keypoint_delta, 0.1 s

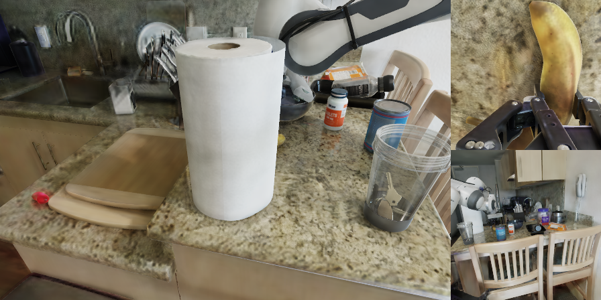R 50 355 608, -17 99 1, -6 0 -100, 31. Camera 369, -1 53 85, 100 3 0

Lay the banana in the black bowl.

R501479500500500494500500503
